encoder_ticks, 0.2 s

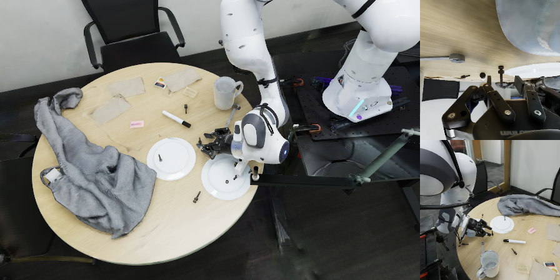R joints -34 72 34 -131 -151 89 157, 483 -27 36, 65 -55 -52, 64 76 0, 51. Camera 546 524 925, -9 -53 -85, -99 16 0
1663,2867,2432,556,331,3063,3838,51

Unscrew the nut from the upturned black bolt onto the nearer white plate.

1619,2812,2458,531,367,3156,3774,50
